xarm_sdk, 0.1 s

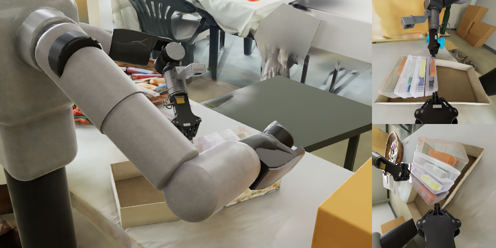R 360 -212 88, 8 66 -74, 19 -74 -64, 0. L 412 -40 90, -31 -70 -64, -95 28 15, 0. Camera -326 -899 818, 55 66 -51, 76 -64 0
right.set_servo_cartesian([360.3, -211.6, 88.5, -139.3, -10.9, 5.5])
right.set_gripper_position(0)
left.set_servo_cartesian([412.0, -39.8, 89.6, 167.1, -48.6, -96.6])
left.set_gripper_position(0)

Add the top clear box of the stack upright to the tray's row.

right.set_servo_cartesian([361.8, -213.4, 89.1, -139.3, -10.9, 5.5])
left.set_servo_cartesian([413.8, -39.1, 89.7, 167.0, -48.6, -96.5])
